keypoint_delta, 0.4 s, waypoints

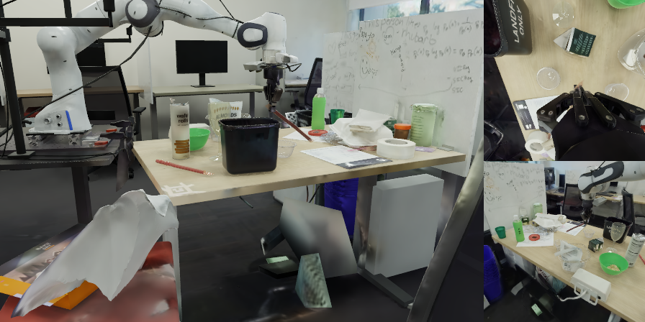R 117 212 1480, -1 100 -1, -34 0 94, 7. Camera 382, 0 27 96, 100 0 0

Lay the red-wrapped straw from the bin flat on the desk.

R505500499499499508504499496
